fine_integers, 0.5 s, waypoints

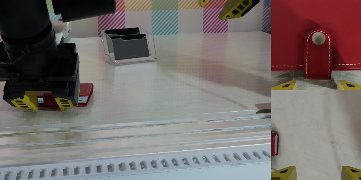R 209 -166 130, 18 53 -83, 5 -85 -53, 39. L 100 108 13, 52 -9 -85, -16 -99 0, 35. Camera -390 60 180, 94 -14 -30, -15 -99 -1
20853,-16590,13034,-25668,2,-2461,3906,9953,10833,1316,29659,-2303,8515,3453

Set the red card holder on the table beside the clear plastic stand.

20877,-16569,13051,-25682,-14,-2450,4016,10620,10994,1697,29599,-2447,9234,375
